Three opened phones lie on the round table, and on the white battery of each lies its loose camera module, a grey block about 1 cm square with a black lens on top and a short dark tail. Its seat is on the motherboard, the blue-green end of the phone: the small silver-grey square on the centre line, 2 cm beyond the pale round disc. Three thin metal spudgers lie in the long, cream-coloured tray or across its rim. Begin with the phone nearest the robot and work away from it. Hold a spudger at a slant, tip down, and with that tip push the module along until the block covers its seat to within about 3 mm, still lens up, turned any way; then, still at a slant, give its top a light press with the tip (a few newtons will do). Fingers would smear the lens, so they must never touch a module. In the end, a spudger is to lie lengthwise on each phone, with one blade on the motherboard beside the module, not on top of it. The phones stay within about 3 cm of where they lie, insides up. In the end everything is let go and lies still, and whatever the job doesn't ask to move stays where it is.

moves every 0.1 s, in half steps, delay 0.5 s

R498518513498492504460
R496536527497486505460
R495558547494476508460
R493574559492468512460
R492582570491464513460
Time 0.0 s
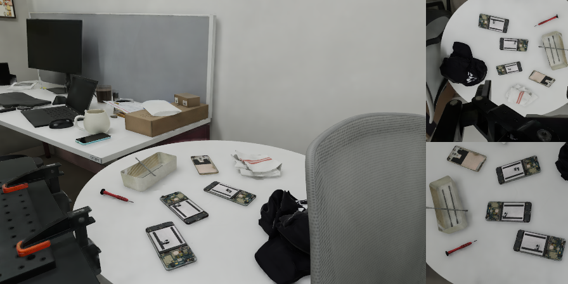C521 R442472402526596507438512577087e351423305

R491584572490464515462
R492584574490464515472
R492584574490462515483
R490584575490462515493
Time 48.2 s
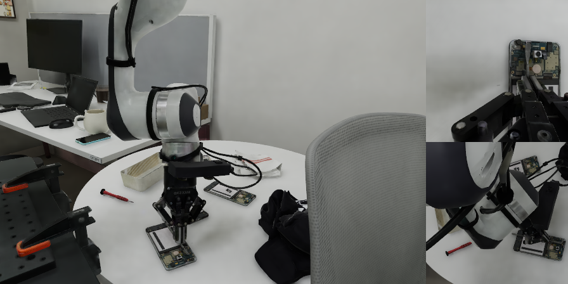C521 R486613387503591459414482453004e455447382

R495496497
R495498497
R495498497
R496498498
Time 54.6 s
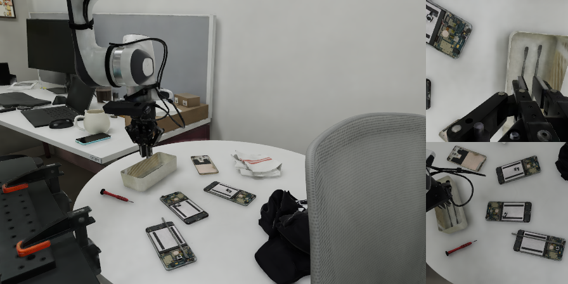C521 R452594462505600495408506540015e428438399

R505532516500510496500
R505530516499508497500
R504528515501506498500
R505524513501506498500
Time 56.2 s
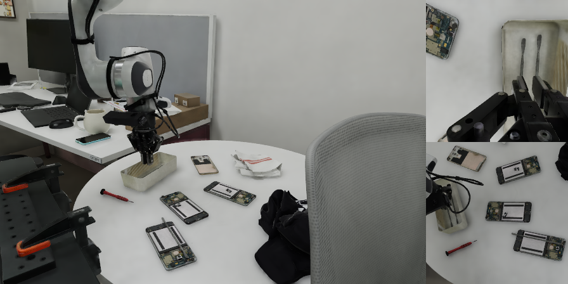C521 R452602466507600496412508547015e426445405

R500496496
R500496496
R500496496
R500496496
R499494497
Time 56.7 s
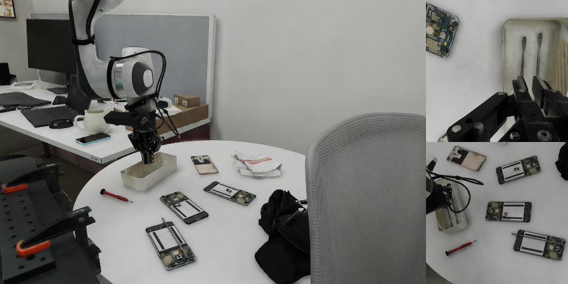C521 R453602466507600496412508547015e427445405

R499494497
R499496497
R499496497
hold
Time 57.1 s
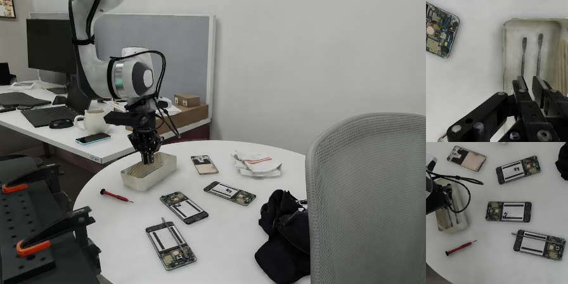C521 R453602466508600496412509547015e427445405

R497500496
R497500496
R497500496
R499518502
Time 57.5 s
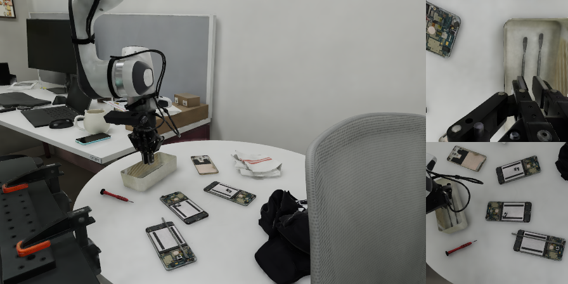C521 R453601466508600496412509547015e426445405

R500536504
R502552505
R505562509
R508562515
R510558521
R511552523507498499500
R510544525507498499500
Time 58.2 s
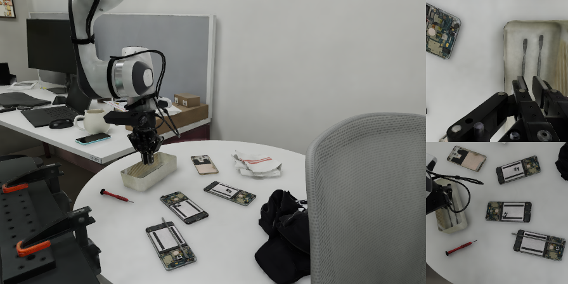C521 R452602465508600495412509547015e427445405

R511540523507498499500
R511536523505500498500
R511534523505500498500
R511532523505500498500
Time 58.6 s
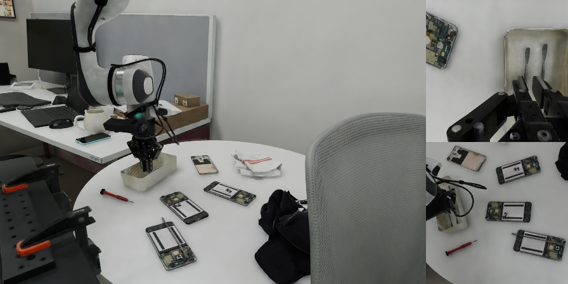C521 R452608463507600493412509547015e427449407

R509530522507498499500
R507530521507498499500
R507528521507498499500
R507528521
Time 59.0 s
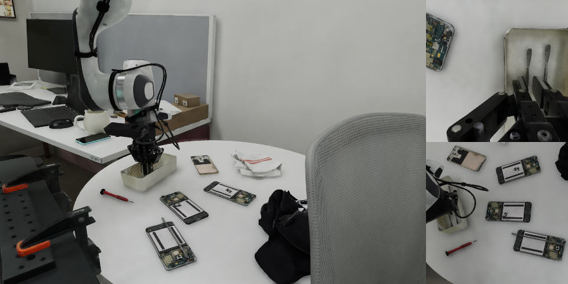C521 R452611463507600493412509547015e428452408

R509526522
R509526522
R509526522
R508526520
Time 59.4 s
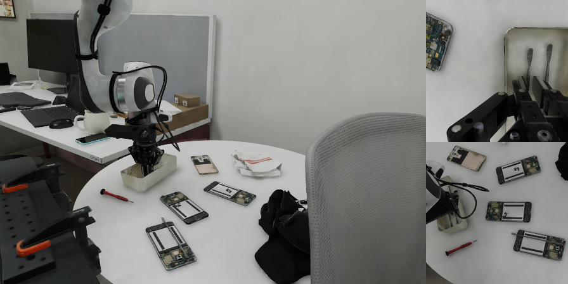C521 R452612463507600493412509547015e428453408

R508524520
R508524520
R507522521
R507522521
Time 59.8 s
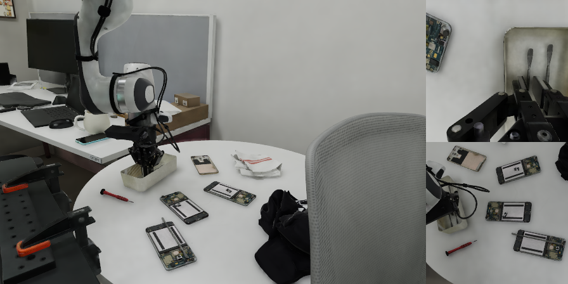C521 R452613464507600493412509547015e428453408

R507520517
R505516512
R503510508
R502502505
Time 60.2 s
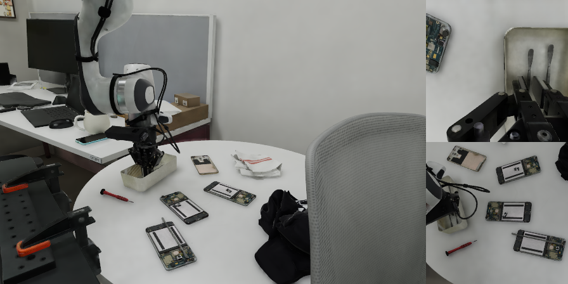C521 R453613464507600494412509547015e428454408

hold
hold
hold
hold
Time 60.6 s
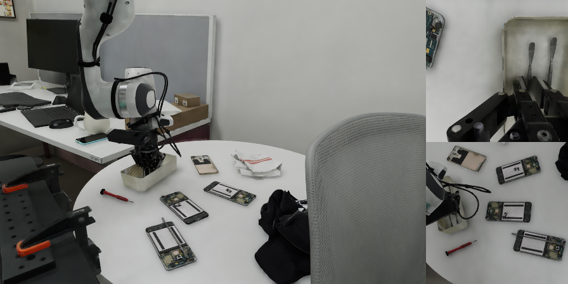C521 R453616466507600496412508547015e429457409

R499502497498500499485
R499502497498500499485
R500502496497500501488
R500500496497500501495
R500500496499502502495
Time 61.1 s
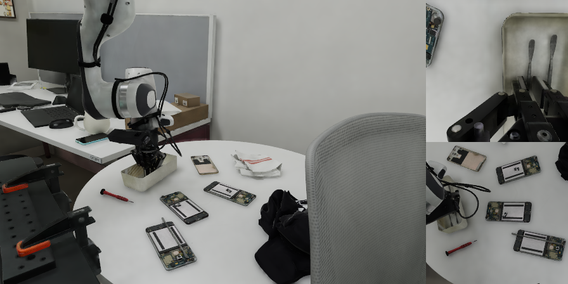C521 R454616467507600497412508547015e429457409

R500500496499502502495
R500500496
R500500496
R500500496
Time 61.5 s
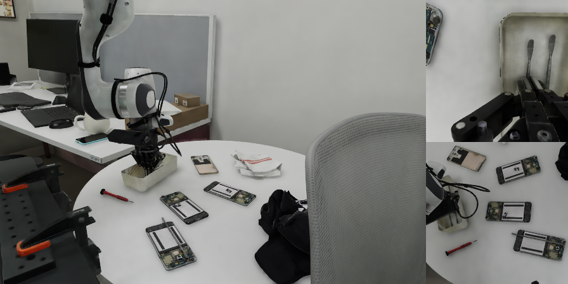C521 R454616467508600497412508546004e428457410

R500500496
R500484496
R500466496
R500432496
R497400496
R495380491495514502495
R491372482492526503495
R494388466490540502495
R499406453488550501495
R505428440487554498495
R512444435487556496495
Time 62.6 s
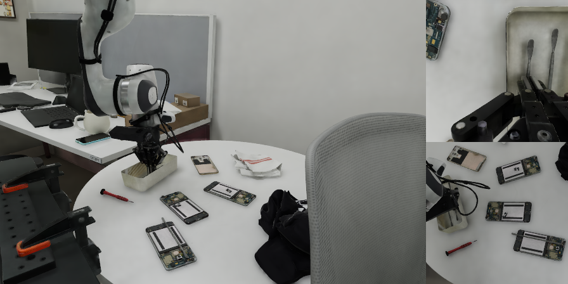C521 R456612467508600496413509548004e429454408

R516454432487558491495
R518460433487558489495
R517464435487558487495
R516466436487558485495
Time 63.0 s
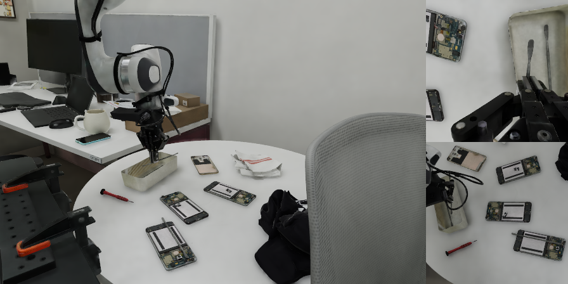C521 R458599465507599490422511562004e427445405

R515468438487556482495
R514468440487556480495
R513470442488556479495
R515470443490556479495
